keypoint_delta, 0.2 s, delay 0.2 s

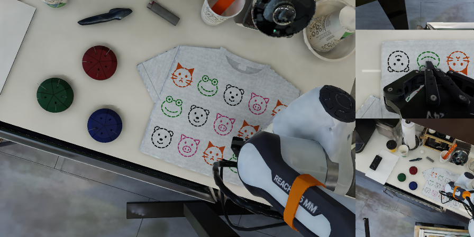R 281 814 -92, -12 93 -36, -94 0 34, 2. Camera 1010, 15 99 1, 99 -15 0

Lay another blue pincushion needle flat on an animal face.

R498499501496501501504501498
